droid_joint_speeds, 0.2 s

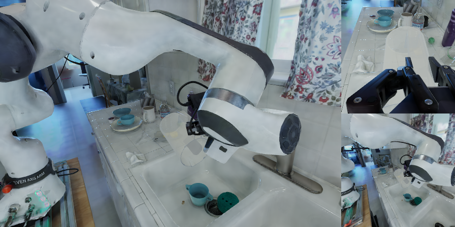R joints -67 41 25 -87 39 80 46, 511 -244 263, 13 94 -32, 99 -13 3, 29. Camera 161 -685 537, 47 79 -38, 84 -54 -8

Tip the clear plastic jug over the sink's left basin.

[0.01, 0.03, 0.00, 0.05, -0.03, -0.02, 0.01, 1.00]
